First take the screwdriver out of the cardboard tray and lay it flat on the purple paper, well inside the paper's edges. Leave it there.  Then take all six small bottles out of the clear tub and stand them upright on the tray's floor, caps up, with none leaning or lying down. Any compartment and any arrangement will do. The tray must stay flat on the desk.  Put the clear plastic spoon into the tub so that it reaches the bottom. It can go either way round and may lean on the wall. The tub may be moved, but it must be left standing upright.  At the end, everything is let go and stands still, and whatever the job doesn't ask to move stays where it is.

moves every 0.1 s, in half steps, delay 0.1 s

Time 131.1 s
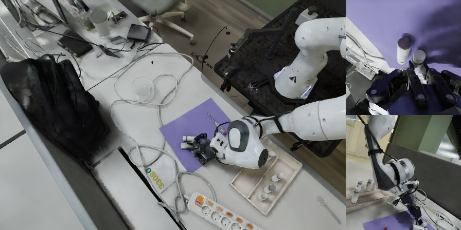C562 R516741335432564535501549413022e633615332

R505412495
R511432507503504497490
R513458512505504495490
R513474514505502495490
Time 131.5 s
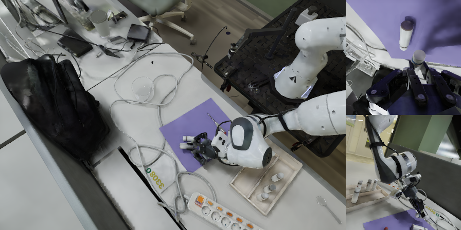C562 R515732333431564534500547412022e634611334

R511480513507502496490
R510482511507502496490
R507482506505502495490
R508488500
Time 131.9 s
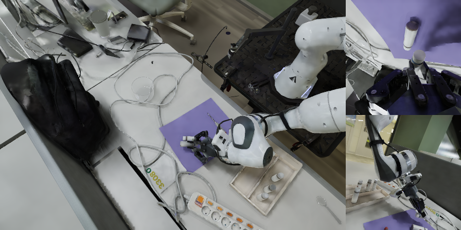C562 R516730335432563536500550413022e634608335

R504494499e498488508
hold
R499504504
R497506503
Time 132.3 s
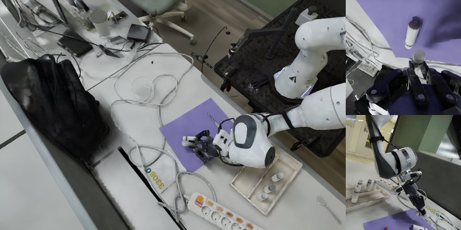C562 R517729335433564537501550414022e634605336

R496506501
R494506498
R495506497
R495504497
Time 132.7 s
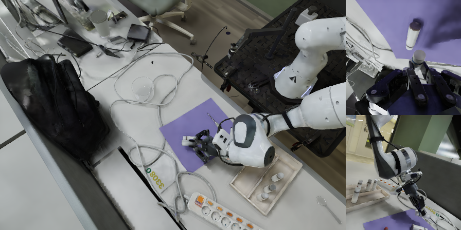C562 R517729335433565537500550413022e634605336

R495504497
R495504497
R495504497
R495502497
R495502495
R495502495
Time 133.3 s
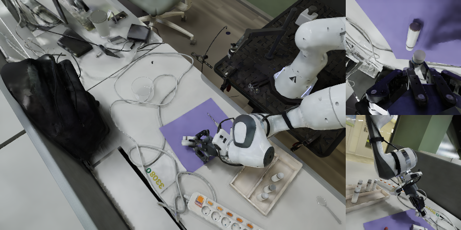C562 R517730335433564537500550414022e634606336

R497500495
hold
hold
hold
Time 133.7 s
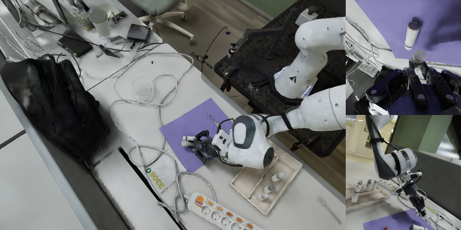C562 R516730335433564537501550414022e633606336

hold
R522488495495504486490
R546478490491508471490
R569468483487512455490
R585452483486514444490
R594440481485514440490
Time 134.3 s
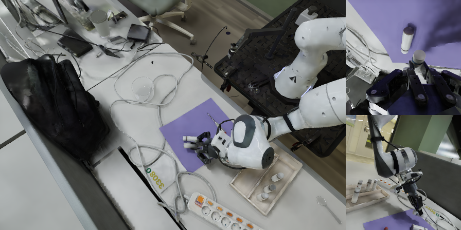C562 R521730332444574537503547412022e628599342

R600432483483514440490
R607436485483514440490
R613444487485512440490
R617456488487512441490
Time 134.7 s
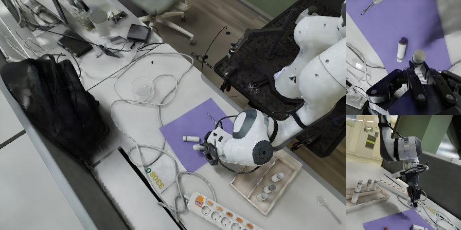C562 R532723328470589533507537407022e621586356

R618464486487510441490
R618470484486510443490
R614472483488510443490
R613476480488510443490
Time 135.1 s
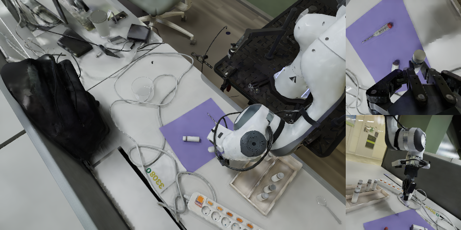C562 R548721325498596527510527404022e618580364

R611480478488510445490
R583482485492508461490
R585484485492508461490
R591484483493508457490
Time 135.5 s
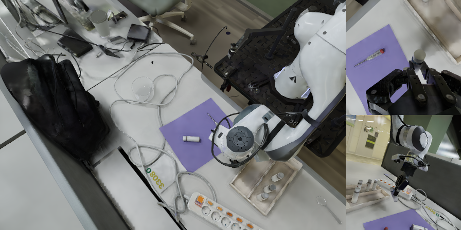C562 R560720322521596520510518402022e616579366

R578484488495506464490
R581484484494506461490
R588488482493508457490
R572490486493506463490
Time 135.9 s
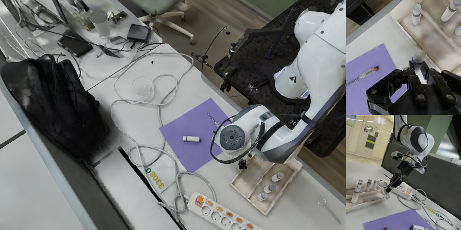C562 R572719318539591514508512401022e615580367

R574494485494506461490
R583496483493508455490
R570496485495506464490
R568516485494506461490
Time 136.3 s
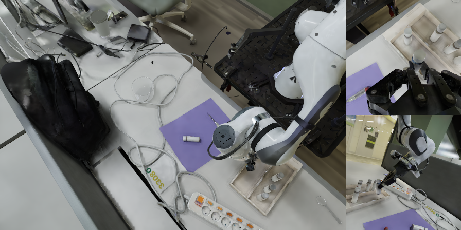C562 R582719316556583507505505400022e612582366

R570530485493508457490
R557528488495506464490
R536542495498504470490
R519546497500502477490
